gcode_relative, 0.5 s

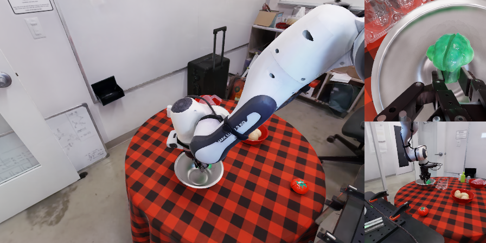R 633 117 54, -6 -19 -98, -98 21 2, 27. Camera 305 489 699, 58 -52 -63, -68 -73 -4

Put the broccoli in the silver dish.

G91 G1 X0.1 Y1.0 Z-14.6 A-0.1 B-0.1 C-0.2 S0.1
